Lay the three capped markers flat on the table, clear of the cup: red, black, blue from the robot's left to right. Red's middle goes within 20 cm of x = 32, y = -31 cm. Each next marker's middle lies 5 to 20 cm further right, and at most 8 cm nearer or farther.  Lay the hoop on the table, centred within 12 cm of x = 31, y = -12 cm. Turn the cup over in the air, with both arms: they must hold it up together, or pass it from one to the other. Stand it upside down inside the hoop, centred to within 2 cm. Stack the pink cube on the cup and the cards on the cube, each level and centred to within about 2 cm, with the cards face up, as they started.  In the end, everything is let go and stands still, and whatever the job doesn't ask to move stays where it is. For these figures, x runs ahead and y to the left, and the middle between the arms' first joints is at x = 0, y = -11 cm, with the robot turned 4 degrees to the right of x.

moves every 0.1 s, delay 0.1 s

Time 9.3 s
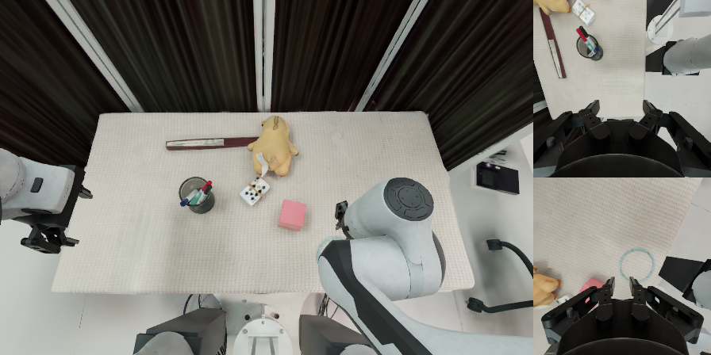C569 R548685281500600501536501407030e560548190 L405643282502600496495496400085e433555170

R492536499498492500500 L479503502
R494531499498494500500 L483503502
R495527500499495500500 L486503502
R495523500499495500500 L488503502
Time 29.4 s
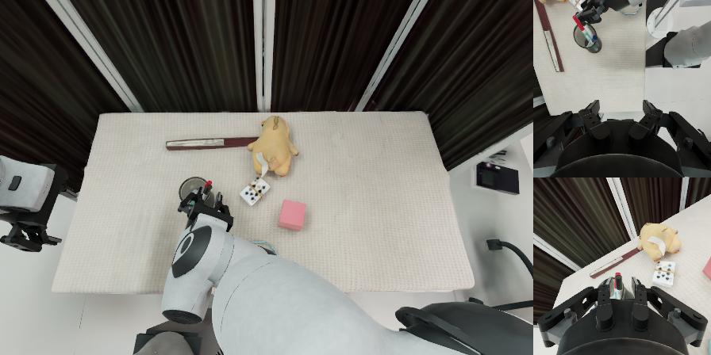C569 R462684311500554584588540474038e527560223 L398644283501600495494495400085e433554174

R492507510501497500500
R492506509501497500500
R493505508501497500462
R493505508501497500462
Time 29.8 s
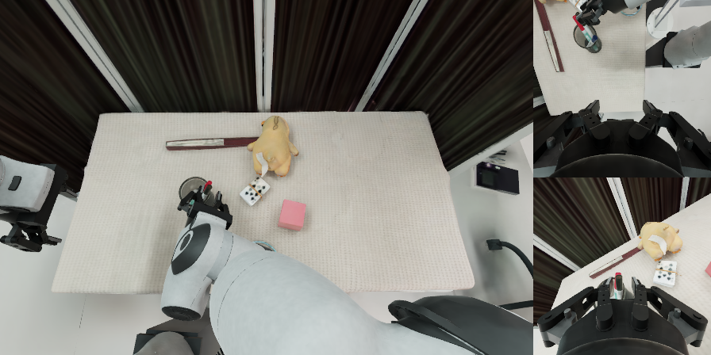C569 R461685311499554584588540475034e526561225 L398644283501600495494495400085e433554174

R494505507500498500466
R495504505500499500475
R497503502500499501485
R499503500500499500485
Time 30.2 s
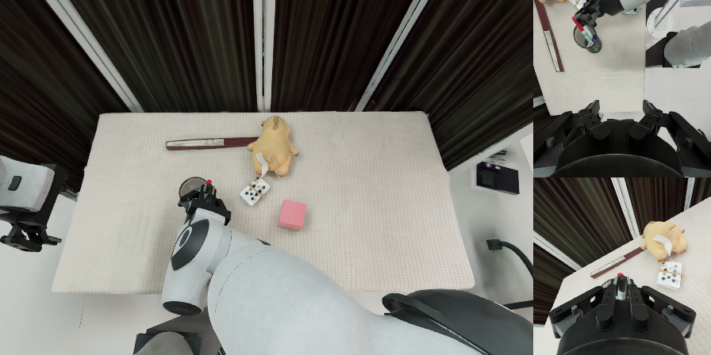C569 R460685314498554584589540477015e525562226 L398644283501600495494495400085e433554174

R500503498500500500485
R500503497
R500503497
R500503497
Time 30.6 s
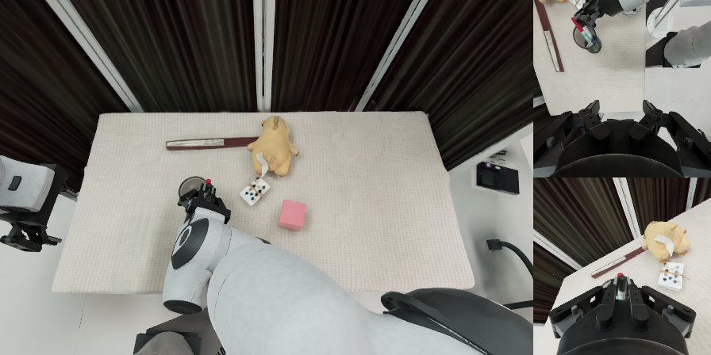C569 R459685314497554584589540477015e525562226 L398644283501600495494495400085e433554174

R501503497
R503497498
R504491499
R508478501
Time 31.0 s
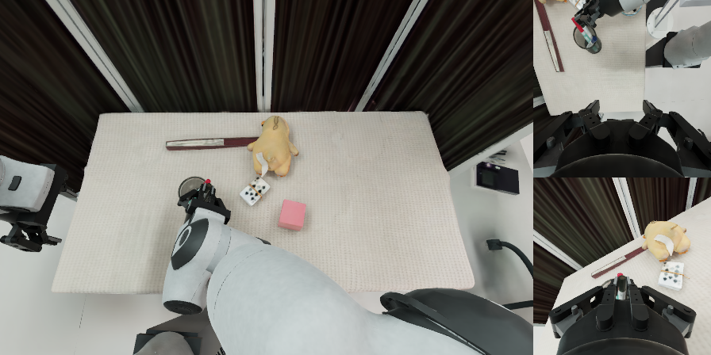C569 R459685314497554584589540477015e526561225 L398644283501600495494495400085e433554174

R512466503
R517448505
R523432507
R525425505
R526424503
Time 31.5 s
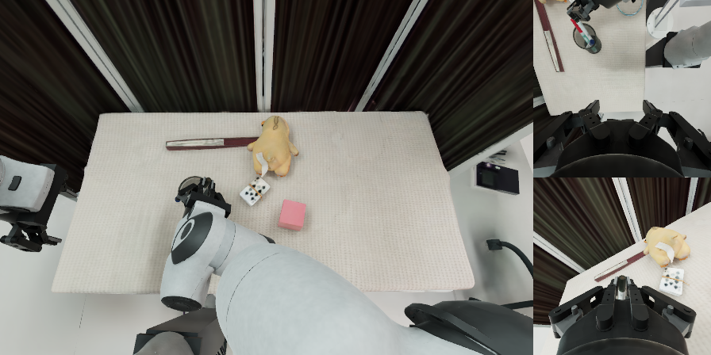C569 R461674317497554584588541477015e530558222 L398644283501600495494495400085e433554174

R523437498
R520450495
R516468493
R514480494
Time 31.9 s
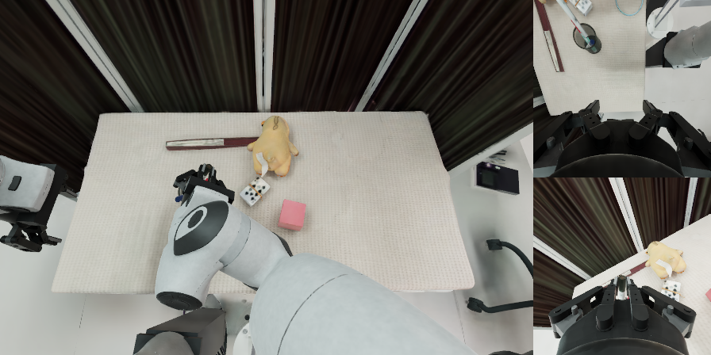C569 R463660318497553585588542478015e538554216 L398644283501600495494495400085e433554174

R513487495
R512489496
R512489496
R511488497
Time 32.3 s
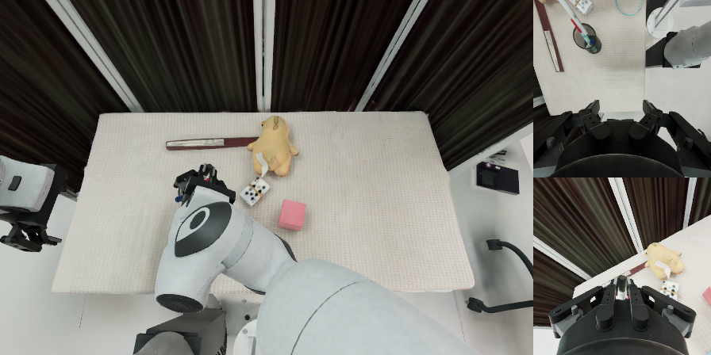C569 R464660317497553585588541477015e540553215 L398644283501600495494495400085e433554174

R510488497
R507490497
R504494497
R501498498
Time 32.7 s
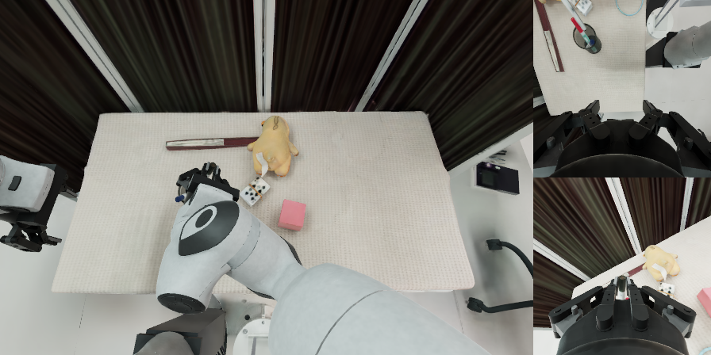C569 R467657317498554584589540477015e542552213 L398644283501600495494495400085e433554174

R499501499
R498503500
R498503501
R498502502
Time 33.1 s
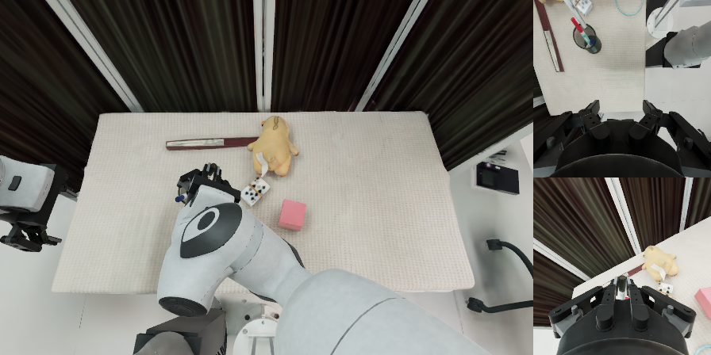C569 R467657316498554584589540477015e543551212 L398644283501600495494495400085e433554174

R498502502
R498502502
R498502502
R498502502
R498502502
R498501502
R498500502
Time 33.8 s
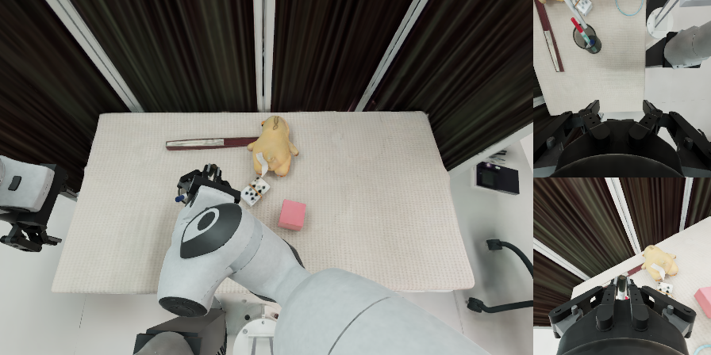C569 R467657316498554584589540477015e542552213 L398644283501600495494495400085e433554174

R498499502
R498499502
hold
hold
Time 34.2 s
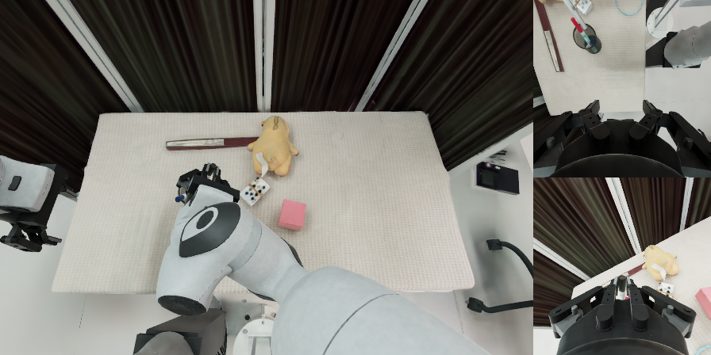C569 R467657316498554584589540477015e542552213 L398644283501600495494495400085e433554174

hold
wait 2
R513504498496502502490
R525509496492503503490
R538514493488504505490
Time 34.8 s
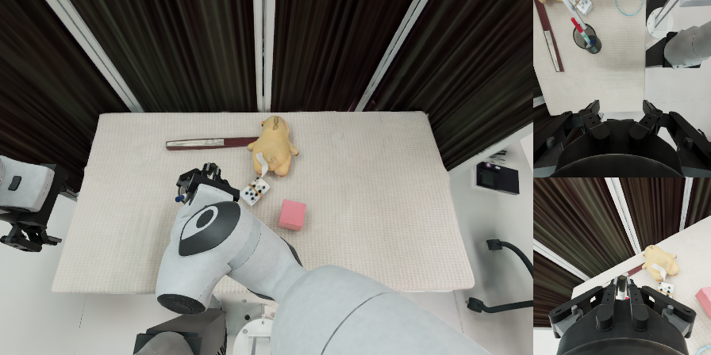C569 R468658317499555583588540474015e543552213 L398644283501600495494495400085e433554174

R548516490486504505490
R551513487486503505490
R552511485485503505490
R552509482485503505490
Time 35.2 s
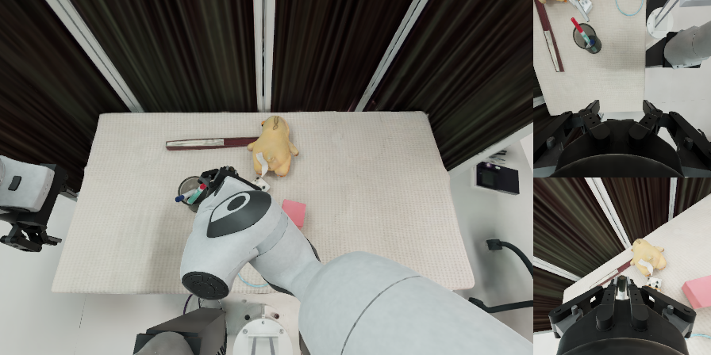C569 R480665316501566575584541463015e546551213 L398644283501600495494495400085e433554174

R552509481485503505490
R540506483488501504490
R539507483488501505490
R540508482487501505490
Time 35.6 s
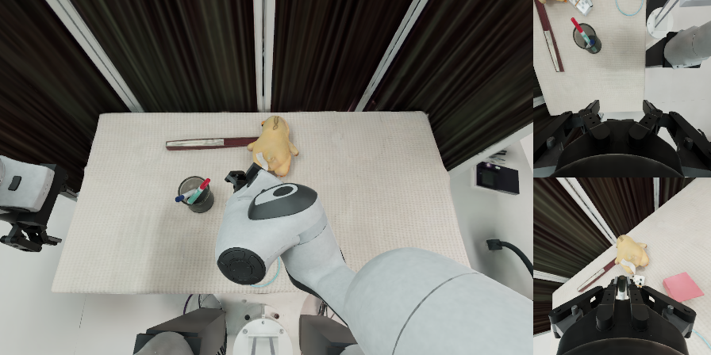C569 R493668314501575566580539454015e551550211 L398644283501600495494495400085e433554174

R545510482486502506490
R537507484489501505490
R538507483489501506490
R538507482488501506490
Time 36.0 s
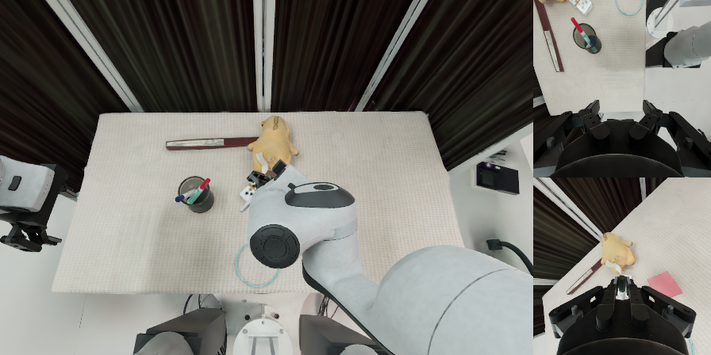C569 R505672313501583556576536445015e555549210 L398644283501600495494495400085e433554174

R542509481487501507490
R534506483490500506490
R535506482490500506490
R536507482489501506490
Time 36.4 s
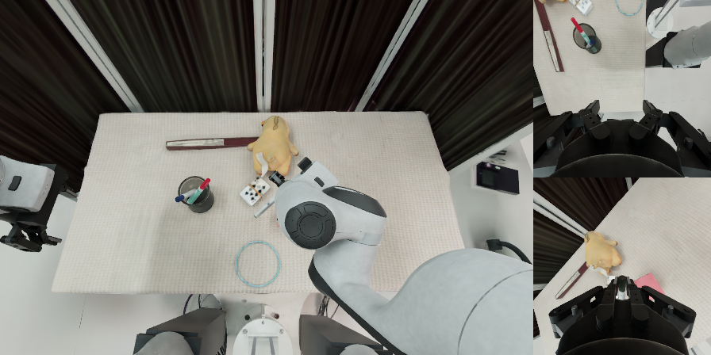C569 R517676311500589545572532438015e558549210 L398644283501600495494495400085e433554174

R539508481488501507490
R529505483491500506490
R529506482491500507490
R531508481490500507490
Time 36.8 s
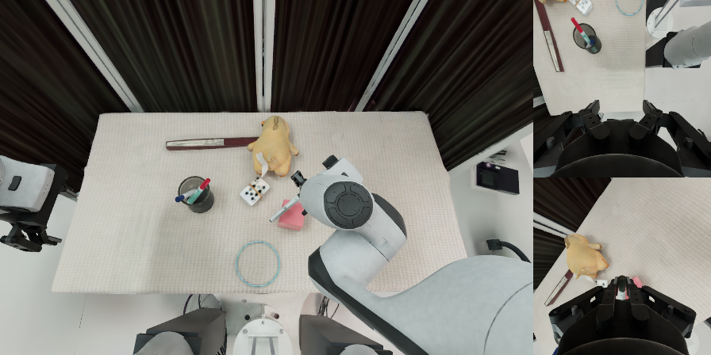C569 R528680309497594534567527431015e562549209 L398644283501600495494495400085e433554174

R536510480487501507490
R528507483490500506490
R528508483490500506490
R529509483489501507490
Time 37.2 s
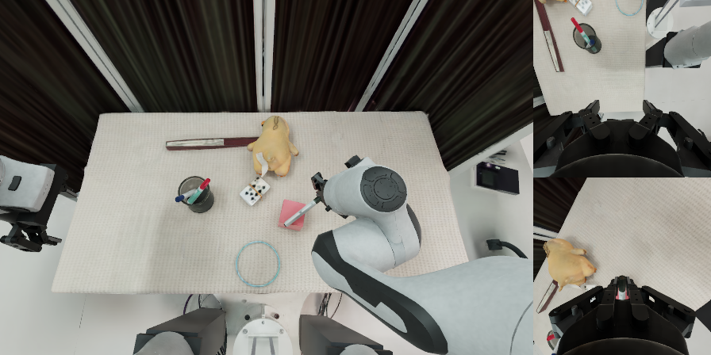C569 R540683306494597524563522426015e566549208 L398644283501600495494495400085e433554174

R534512482486502508490
R526508486489501507490
R527508489489501507490
R528510490489501507490
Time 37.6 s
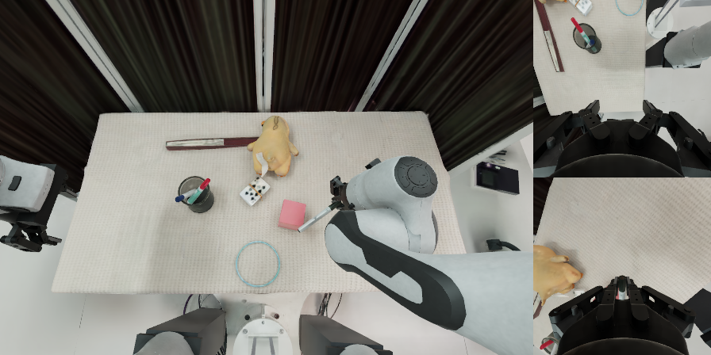C569 R551687302489599513558516420015e568549209 L398644283501600495494495400085e433554174

R534513489487501507490
R528512493490501504490
R532514494490501503490
R533516494489501503490
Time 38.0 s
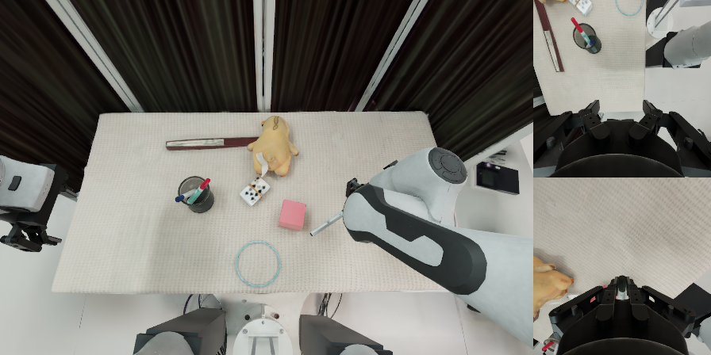C569 R559689300483598503554512417015e568550212 L398644283501600495494495400085e433554174

R539519492488501503490
R534516495490500501490
R538518495492499499490
R541520494492499499490
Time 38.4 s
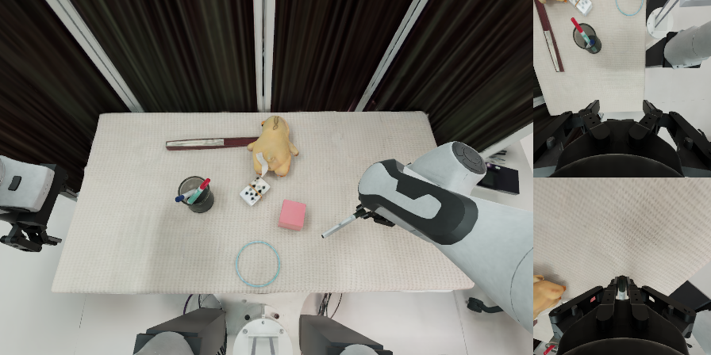C569 R569693298478597494551506414015e559552220 L398644283501600495494495400085e433554174

R545522492492499500490
R537519492494499500490
R536522493496499500490
R531522494497499500490
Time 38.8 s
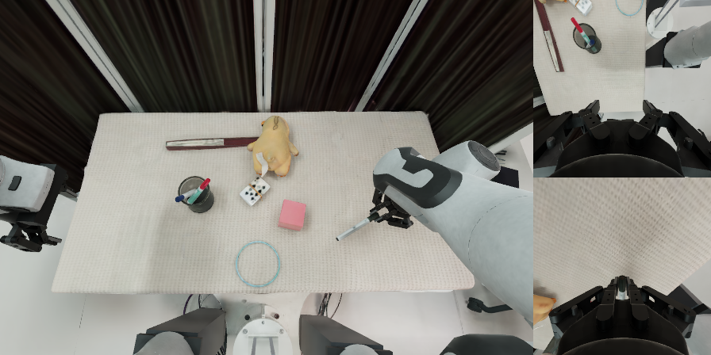C569 R580698296478597489550502413015e552556229 L398644283501600495494495400085e433554174

R529523494498498500490
R524519495
R519518497
R514516498
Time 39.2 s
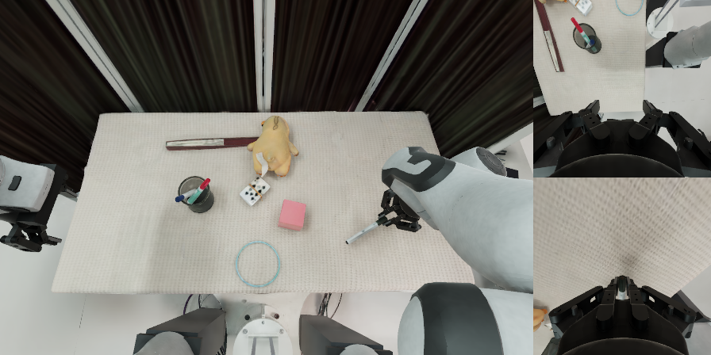C569 R587704295478597488550500413015e550559236 L398644283501600495494495400085e433554174

R511515499
R510514499
R510512499
R509508499
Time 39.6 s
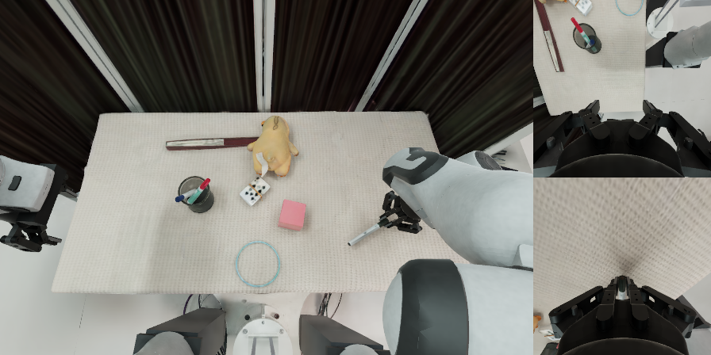C569 R589708294478597487550500414015e549562241 L398644283501600495494495400085e433554174

R507508499
R505508500
R504509500
R504508500
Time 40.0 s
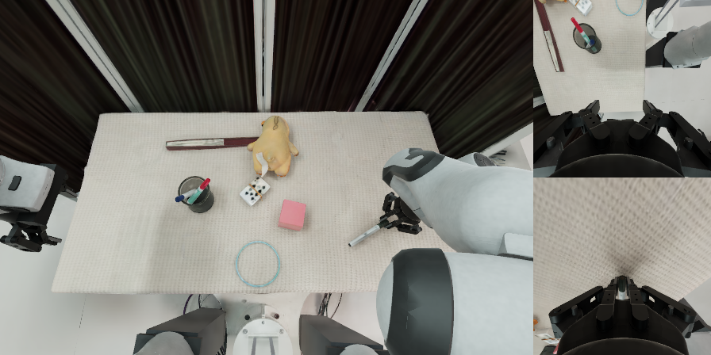C569 R590711294478597487550500414015e549564243 L398644283501600495494495400085e433554174

R505506500
R506503500
R506501501
R506500501501499500523
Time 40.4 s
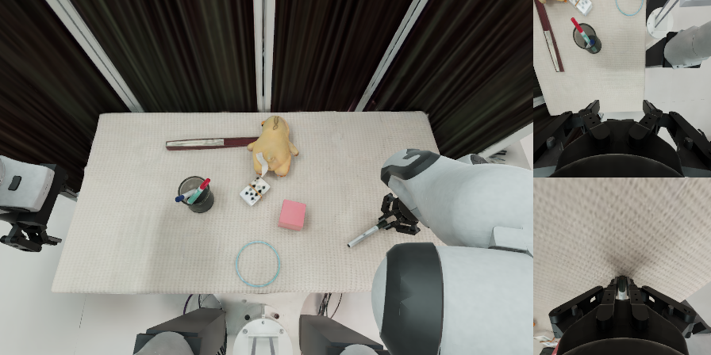C569 R590712294478596486551499414015e548565244 L398644283501600495494495400085e433554174

R505500501501499500523
R505500500500499500523
R503501500500500500514
R502501499500500500505
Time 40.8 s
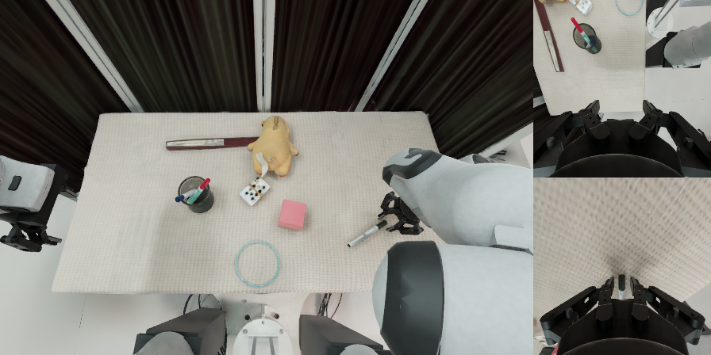C569 R591712294478597487551500414038e549565245 L398644283501600495494495400085e433554174

R500500499
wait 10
R500490500
R500480501
R495467501500499500500
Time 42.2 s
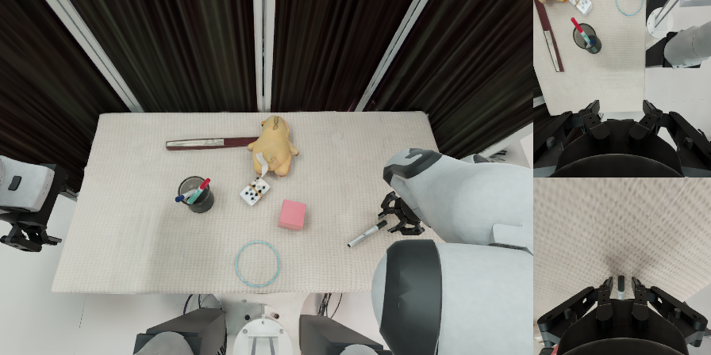C569 R591712294478597487551500414038e549565244 L398644283501600495494495400085e433554174

R489456501499498501500
R471453502499496501500
R455454500499495502500
R446465498500494502500
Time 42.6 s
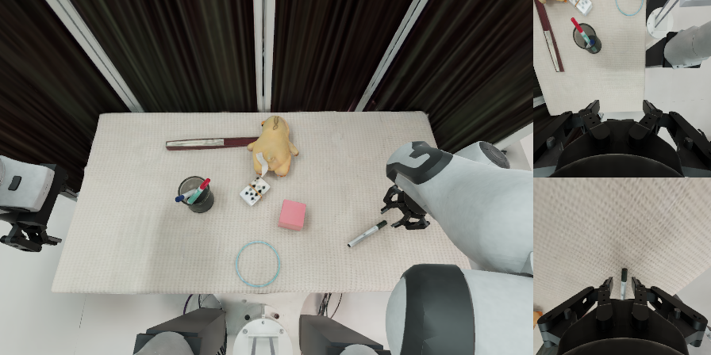C569 R588700297480597485555499417038e550559236 L398644283501600495494495400085e433554174

R442475496499494503500
R445482494499494502500
R462488493499495501500
R464490494499495500500
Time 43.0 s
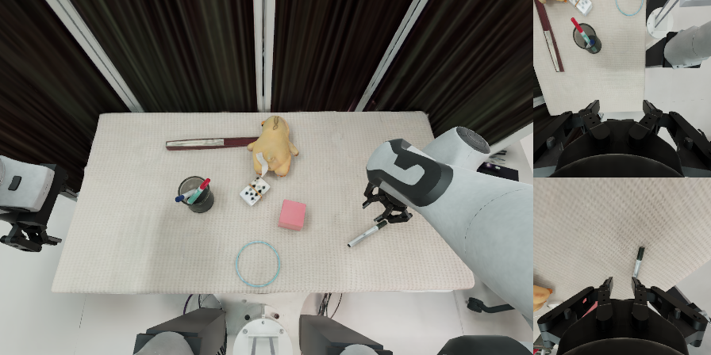C569 R571694299479596483561500421038e552554227 L398644283501600495494495400085e433554174

R462489495499494500500
R456488496499494500500
R463490496499495500500
R461489497499495500500
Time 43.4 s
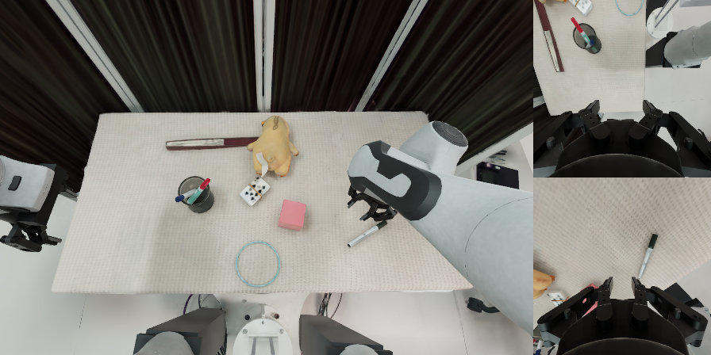C569 R560692299479596481566500425038e553553223 L398644283501600495494495400085e433554174

R461489497499494500500
R457487498499493500500
R465488499499495500500
R464487501499494499500
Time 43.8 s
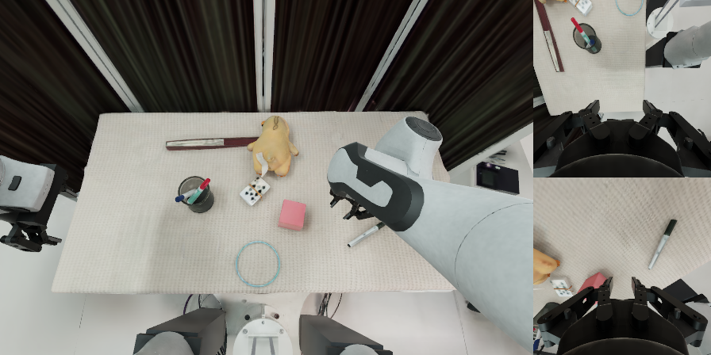C569 R547690299479596479571500430038e553552221 L398644283501600495494495400085e433554174

R464486502499494499500
R459485503499493499500
R467487502499495499500
R465487502499495498500
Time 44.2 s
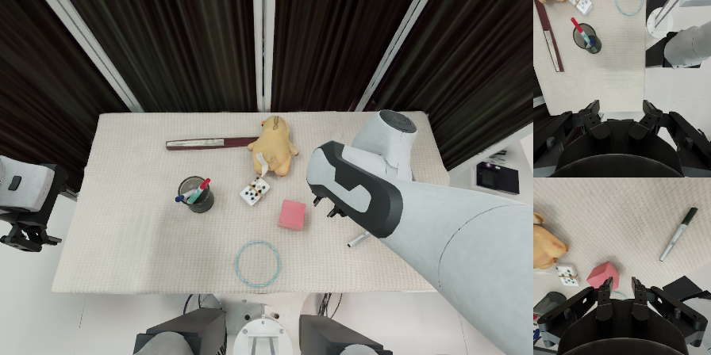C569 R535687300479595477576501435038e551552221 L398644283501600495494495400085e433554174

R464488503499494498500
R459487504499493498500
R467489504499495498500
R466490505499495498500
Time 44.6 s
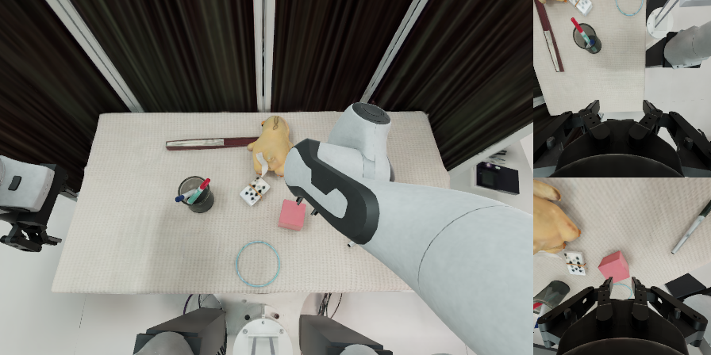C569 R523683300480595475580501440038e549552220 L398644283501600495494495400085e433554174

R465491506499495498500
R460491507499494498500
R467494506499496498500
R463494507499496498500
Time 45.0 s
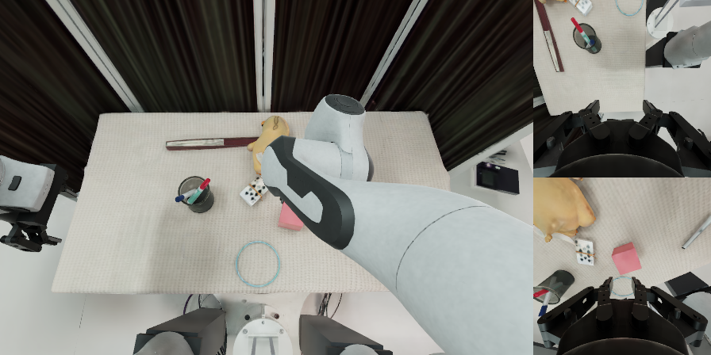C569 R513680301482595474584501446038e546553220 L398644283501600495494495400085e433554174

R461494507499495498500
R456493508499495498500
R464494508499496498500
R462494509499496498500
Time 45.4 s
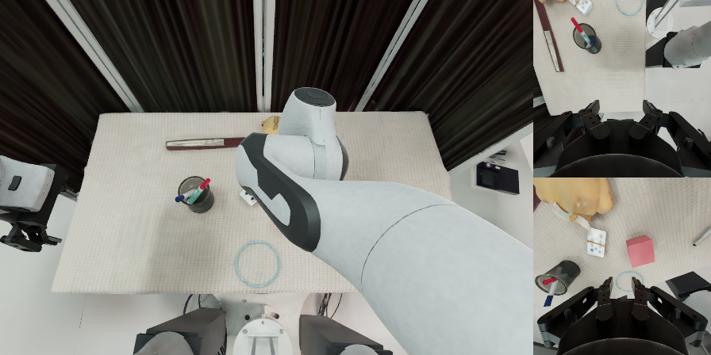C569 R501678301484595472588501452038e541554222 L398644283501600495494495400085e433554174

R461493509499496498500
R457492510499495499500
R464494509499496499500
R462494510499496499500
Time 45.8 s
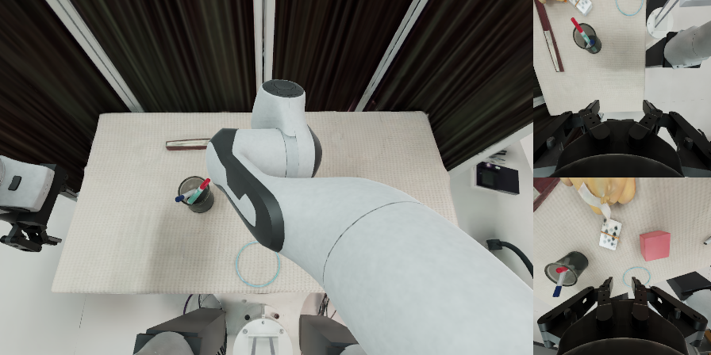C569 R490676302485594470591501458038e536556223 L398644283501600495494495400085e433554174

R460493510499496498500
R455492511499495498500
R463493510500497498500
R461493511500496499500
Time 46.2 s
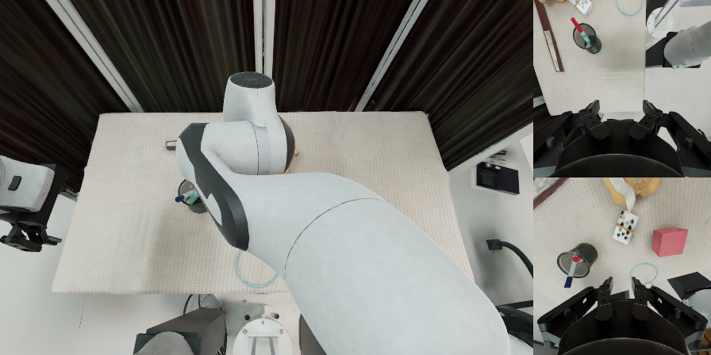C569 R478673303487594469593500464038e531559225 L398644283501600495494495400085e433554174

R460493511499496499500
R455491511499495499500
R463493511499497499500
R461493512500496499500
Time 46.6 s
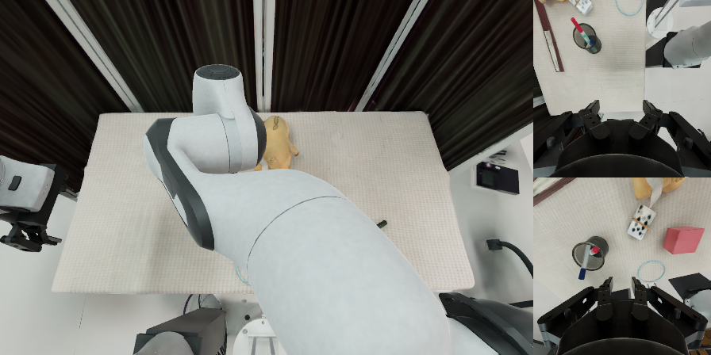C569 R467671303489594467595501470038e525562227 L398644283501600495494495400085e433554174

R459493513499496499500
R457491513499496499500
R462492513499497499500
R466493514500498499500
